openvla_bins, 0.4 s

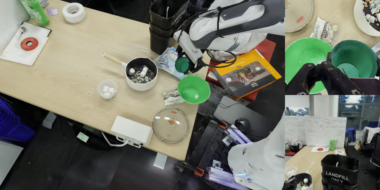R 175 -124 812, -29 50 82, -49 -81 32, 66. Camera 846, 0 -45 -89

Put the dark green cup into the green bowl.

157 150 131 96 95 162 76
